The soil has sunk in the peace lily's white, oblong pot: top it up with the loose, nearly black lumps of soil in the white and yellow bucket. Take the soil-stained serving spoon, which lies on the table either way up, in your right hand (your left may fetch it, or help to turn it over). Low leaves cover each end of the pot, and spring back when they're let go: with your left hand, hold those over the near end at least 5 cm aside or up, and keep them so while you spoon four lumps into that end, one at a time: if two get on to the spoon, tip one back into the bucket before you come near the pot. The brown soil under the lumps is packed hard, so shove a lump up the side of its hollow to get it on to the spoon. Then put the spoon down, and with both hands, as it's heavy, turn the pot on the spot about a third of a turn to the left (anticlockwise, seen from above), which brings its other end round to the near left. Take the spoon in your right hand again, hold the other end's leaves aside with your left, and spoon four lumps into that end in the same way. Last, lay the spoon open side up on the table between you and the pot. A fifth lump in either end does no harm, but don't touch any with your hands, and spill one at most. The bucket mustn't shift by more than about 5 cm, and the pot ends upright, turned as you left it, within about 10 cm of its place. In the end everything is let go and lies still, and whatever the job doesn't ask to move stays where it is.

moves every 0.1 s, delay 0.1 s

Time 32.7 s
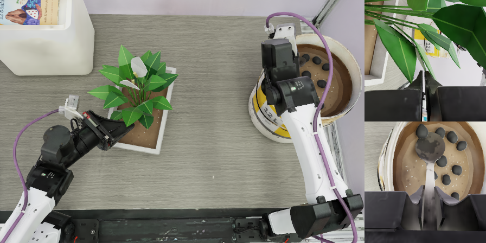C572 R582697355547562563585451484015 L474708324567523570522403510000

R492497509
R492497508503501504490
R492498507503501504490
R493498505505501505490
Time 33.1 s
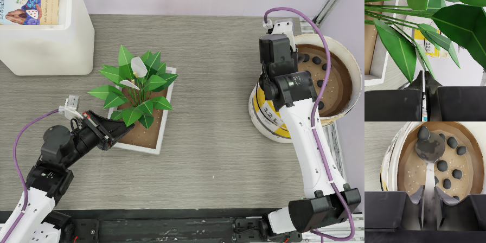C572 R581697357548561564585451483015 L474708324567523570522403510000

R493498505506501506490
R493497505508501507490
R493497505509501508490
R493497505510500509490
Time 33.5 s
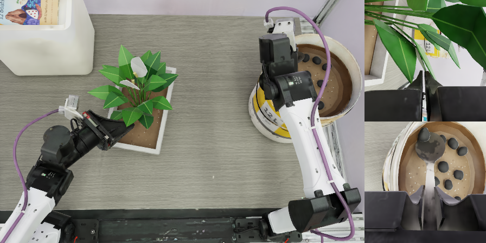C572 R581697358547560564586452481015 L474708324567523570522403510000

R493496506511500510490
R494494505514501512490
R494493505517501516490
R494492504520501518490
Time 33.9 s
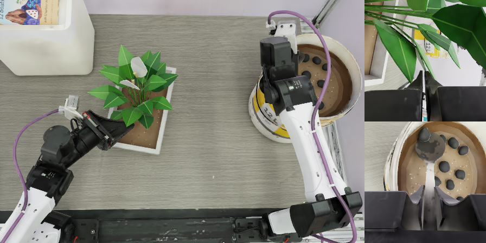C572 R581697357547558566587456477015 L474708324567523570522403510000

R494491504521501519490
R494490503521501519490
R494489503521502519490
R495489503521502520490
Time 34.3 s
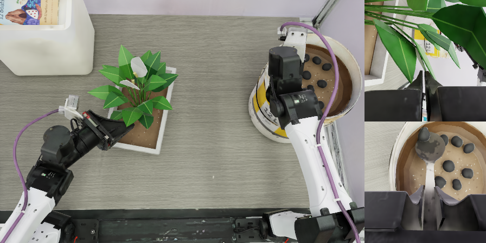C572 R581698356542554573591470470015 L474708324567523570522403510000

R495488502520502520490
R497486501520502520490
R497485501520502520490
R498483499521501518490
